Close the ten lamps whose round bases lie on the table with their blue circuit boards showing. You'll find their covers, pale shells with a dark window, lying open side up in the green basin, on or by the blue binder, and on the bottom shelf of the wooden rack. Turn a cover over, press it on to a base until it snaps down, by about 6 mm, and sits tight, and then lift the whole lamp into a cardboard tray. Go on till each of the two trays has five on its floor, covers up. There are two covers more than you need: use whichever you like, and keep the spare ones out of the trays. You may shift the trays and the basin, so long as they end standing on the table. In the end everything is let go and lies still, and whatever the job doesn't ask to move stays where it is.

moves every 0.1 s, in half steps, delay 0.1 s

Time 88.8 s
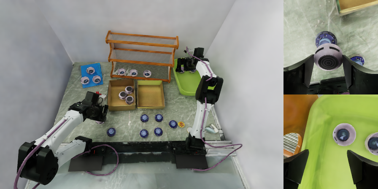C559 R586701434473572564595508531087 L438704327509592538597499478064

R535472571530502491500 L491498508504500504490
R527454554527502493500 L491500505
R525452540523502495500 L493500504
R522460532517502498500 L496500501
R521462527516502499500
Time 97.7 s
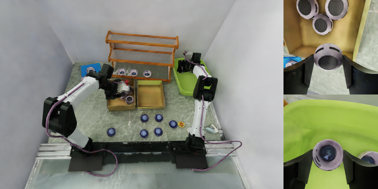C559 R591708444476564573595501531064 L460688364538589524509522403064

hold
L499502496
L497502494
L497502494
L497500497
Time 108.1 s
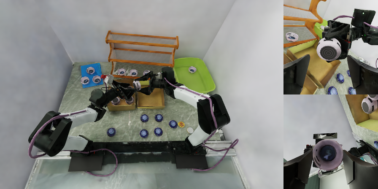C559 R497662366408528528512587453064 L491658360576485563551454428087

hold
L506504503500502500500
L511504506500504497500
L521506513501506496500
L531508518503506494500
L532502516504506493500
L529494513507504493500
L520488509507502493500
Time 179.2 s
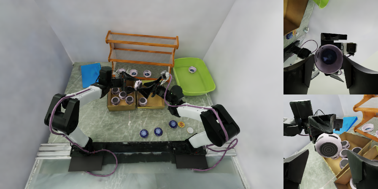C559 R504656362417485554542546578087 L500661365593525526510413549064

hold
R500502497
R501502496
R500502494
R501504496
R501504496
R501504496
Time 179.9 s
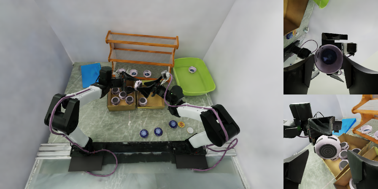C559 R505655362418485555543546578087 L500661364593525526510413549064

R501504496
R500502497
R500502497
R500504497
R500504497
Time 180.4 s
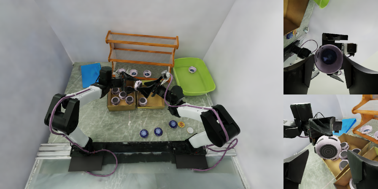C559 R505655362418485555543546578087 L500661364593525526510414549064

R499506499
R499504499
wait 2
R494502503
R490502504
R483504508501500501500
R473504512
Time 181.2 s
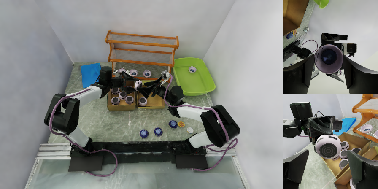C559 R504656361417486554542547578087 L500661364593525526510413549064

R473504518503500503500
R474498522504502504500
R483482525508504506500
R490470524511506509500
R493466521511506509500
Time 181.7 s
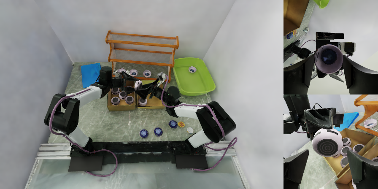C559 R501660361416488553541548577087 L500661364593526526510413549064

R494470520510506507500
R494474520508504506500
R493476518508504506500
R494478517507504504500
R498486510504504504500
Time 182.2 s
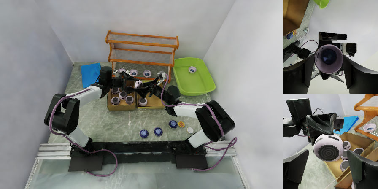C559 R500657363417484554542547578087 L500661365593526526510413549064

R500494506
hold
hold
hold
hold
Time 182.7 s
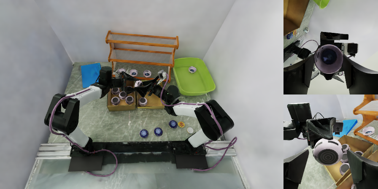C559 R500657364418483554542546578087 L500661365593526526510413549064

hold
R499502499500498500463
R499502499500498500463
R499502499500498500473
R499502499500498500487
R499500499500498500487
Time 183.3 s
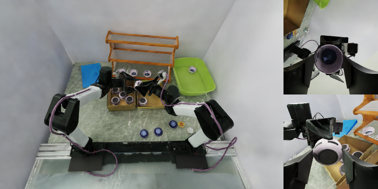C559 R500657364418483554542546578064 L500661365593526526510413549064

R499500499500498500487
L500498500499500499524
L500500500499500499524
R509500495 L489502505500500500521
R520498489499500499490 L480502511
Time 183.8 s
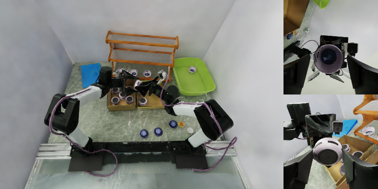C559 R500657364417483554541547578064 L499661365593526526510413549087

R533508465493502484490 L461512532510498513500
R542520440488502473490 L445522550518498524500
R546548403474504447490 L435536579534496547500
R541582381463506424490 L433552595547496566500
R532630363445508400490 L433572603556494585500
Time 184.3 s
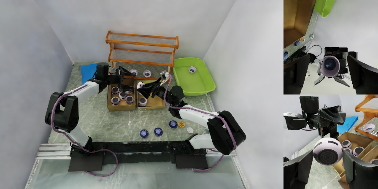C559 R504651353416493554546544577064 L492662375588534533522409536087

R531668356434510383490 L430590606560492595500
R541684355430516367490 L423598610562488602500
R555684344431518359490 L417598616564486605500
R573676336436518356490 L414590621566486606500
R585672343441518357490 L413578628570486607500
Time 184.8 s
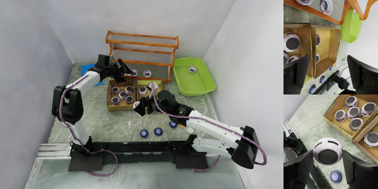C559 R497671322431561539568534566064 L479679397555560558572431504087

R597672376453522373490 L418568631573486605500
R605660413467522396490 L419556638577486603500
R594628454483522430490 L424542631575488595500
R570594483494516459490 L430532620572486586500
R550566497500512477490 L442520589558488569500
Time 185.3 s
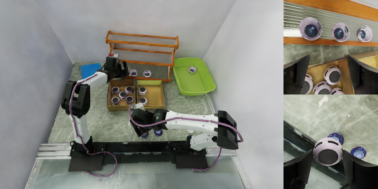C559 R504694308470592527581510557064 L469692415523556580597477489087

R544556499502508482490 L458512563547490552500
R535540502503506486490 L469502540532492533500
R531530503504504487490 L478494526522492520500
R532526502504502487490 L484492518515494510500
R534524501504502487490 L487498512510494507500
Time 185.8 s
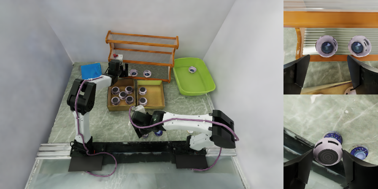C559 R505698308472592527583509555064 L465694422510544589599500489087

R538524499503502486490 L490506507507496504500
R538526499503502486490 L491508505504496504500
R535520499502502487490 L493510504
R524510499502500490490 L494508503
R514502500 L496508501
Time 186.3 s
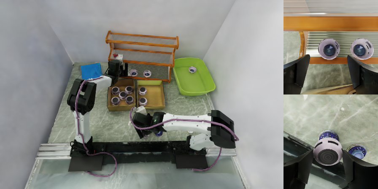C559 R509702308476593528584505554064 L464694423508542590599502490087

R508500500 L497504500
R506500497
R503498497
hold
hold
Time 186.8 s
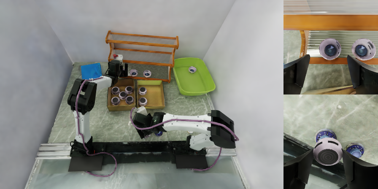C559 R510702307478593528584503554064 L463694423507542591600503491087

hold
R497498500
R496498501
R497498500
R497498500
R497498500
hold
R497498500
hold
R497498500
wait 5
R493500501 L503506503
R490502501500500503490 L504510507
R480510502500498506490 L505524517
R469518502498498507490 L507532527
R466528502497498506490 L509532538
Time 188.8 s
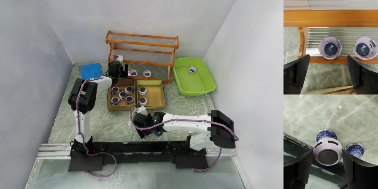C559 R508702308476593529584505555064 L463701423507546589600504491087

R470538501496496501490 L510520548507500496500
R480542497494496497490 L509502550511500495500
R489540497494496494490 L506496544511500495500
R496538496495498491490 L505494534510500496500
R503538494493498490490 L505494528507500496500
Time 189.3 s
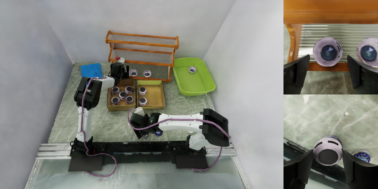C559 R506707308477594527583504555064 L465707428507545589600503491087

R507538493493498487490 L505486528509500497500
R509538492493498487490 L505482526509500497500
R514540492495500486490 L504482521509500497500
R520540489493500484490 L501482518506500497500
R526538486495500483490 L502482517506500497500
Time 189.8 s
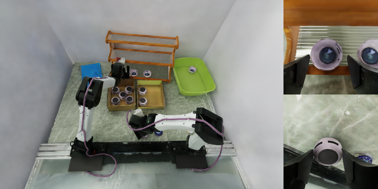C559 R506711308481595526583501555064 L465708429507544589600503491087

R530540485493500481490 L502482517506500497500
R533540485493500481490 L501482516506500497500
R533540485493500481490 L501484513506500497500
R533540485493500481490 L498488510
R533540485493500481490 L498492507
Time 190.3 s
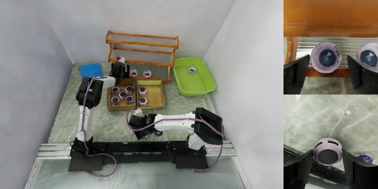C559 R506711308481595526583501556064 L466706431507543590600503491087

R533540485493500481490 L498494507
R533540485492500483490 L499496504
R533540485492500483490 L497498503
R533540485492500483490
R533540485492500483490
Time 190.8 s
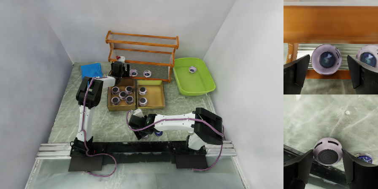C559 R506711308482595526583501556064 L466705432507542591600502491087

R533540485492500483490
R533540485492500483490
R533540485492500483490
R527532488493500484490 L501502499500500500463
R521524491495500489490 L501500499500500500463
R514494497497498497490 L501500499500500500473
R507466504500498506490 L500502497499500501486
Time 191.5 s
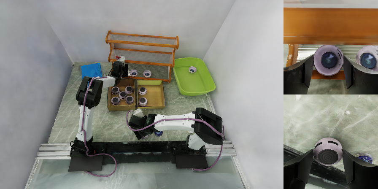C559 R506711308481595526583501556064 L466705432507541591600502491064

R509430530504486510490 L500500497499500501486
R513396554508476514490 L500500497499502501486
R522382592510460507490 L500490494
R527380618513446499490 L500480492
R534394631513432490490 L499460484
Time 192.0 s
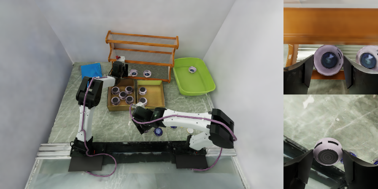C559 R508694320471591529576503565064 L466705432508542591600502491064

R543408631512422483490 L498440477
R543434631510416479490 L496414465
R538460635509414478490 L495392452
R533500641509412478490 L494384433
R525524645507412479490 L493392423
